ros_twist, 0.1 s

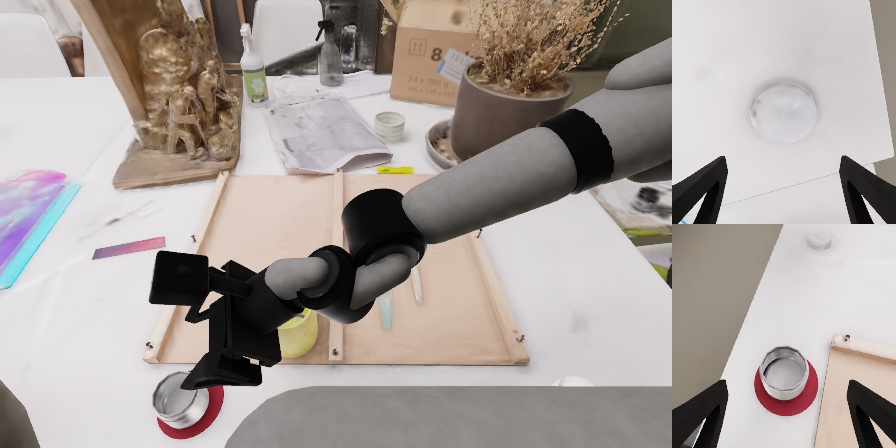R 220 221 148, -21 80 -56, 97 25 0, 74. L 200 593 80, -1 0 -100, -94 34 1, 71. Base. Camera 65 60 503, 69 1 -72, 1 -100 -1

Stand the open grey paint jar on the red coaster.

finished: true
